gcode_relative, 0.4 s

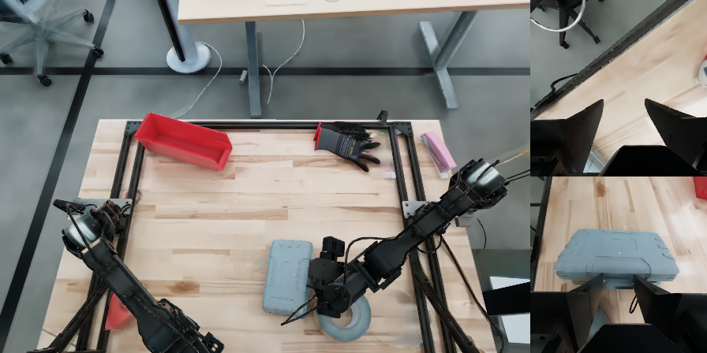R -161 -125 95, 9 58 -81, 99 -14 0, 40. L -295 179 77, 0 0 -100, 55 84 0, 65. Camera -309 -19 1014, 43 2 -90, 1 -100 -2

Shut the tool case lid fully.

T1 G91 G1 X-1.5 Y-7.6 Z-17.8 A2.9 B-0.4 C0.2 S35.3
T2 G91 G1 X0.0 Y0.0 Z0.0 A0.0 B0.0 C0.0 S64.6
